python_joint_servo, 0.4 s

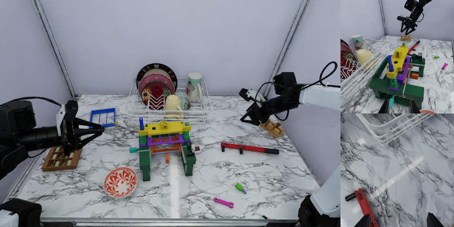R joints 0 96 69 -33 -28 -45, 407 -322 147, 45 47 -76, 77 -63 7, 64. L joints -13 38 29 -8 50 17, 201 221 259, 43 -88 -19, -90 -42 -7, 24. Camera -186 11 652, 77 -1 -64, 0 -100 2
right.servo_j([-0.006, 1.676, 1.207, -0.569, -0.488, -0.779])
right.gripper.move(0.064)
left.servo_j([-0.227, 0.672, 0.501, -0.140, 0.881, 0.298])
left.gripper.move(0.024)

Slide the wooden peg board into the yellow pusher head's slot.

right.servo_j([-0.105, 1.768, 1.227, -0.520, -0.395, -0.754])
right.gripper.move(0.065)
